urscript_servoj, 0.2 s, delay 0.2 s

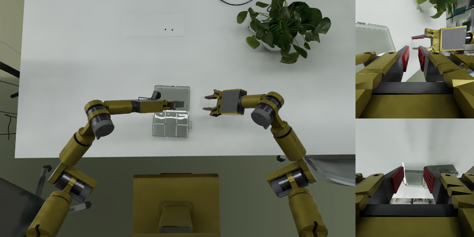R joints -51 85 -126 86 47 -86 -38, 566 -143 101, 14 55 -83, -98 18 -5, 41. L joints -129 -95 129 -88 -49 75 -41, 546 -17 194, 15 -77 -62, -23 -64 74, 19. Camera 323 -14 1356, 14 0 -99, -1 -100 0
servoj([-0.8934, 1.4893, -2.1965, 1.4968, 0.8215, -1.4993, -0.6556]) # right
rq_move(130) # right
servoj([-2.2509, -1.6592, 2.2530, -1.5383, -0.8529, 1.3074, -0.7218]) # left
rq_move(198) # left

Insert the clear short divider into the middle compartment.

servoj([-1.1032, 1.5038, -2.0778, 1.7407, 0.7779, -1.3859, -0.5451]) # right
rq_move(137) # right
servoj([-2.2429, -1.7272, 2.3198, -1.3945, -0.8114, 1.1812, -0.6944]) # left
rq_move(190) # left
